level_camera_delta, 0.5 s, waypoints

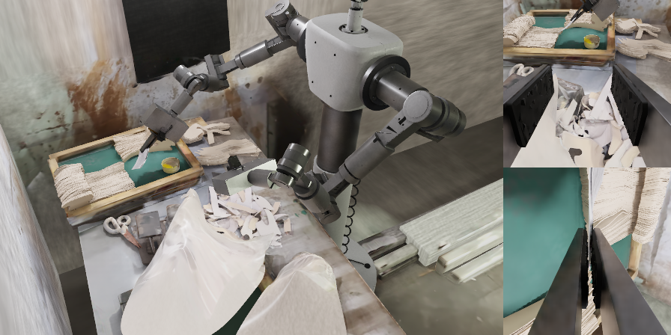R -413 1005 1454, -65 70 -32, -63 -72 -30, 2. L -86 839 1090, -52 47 71, 81 0 59, 44. Camera 1126, 0 60 80, 100 0 0

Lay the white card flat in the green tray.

R500533500501501500498 L500500500500500499499
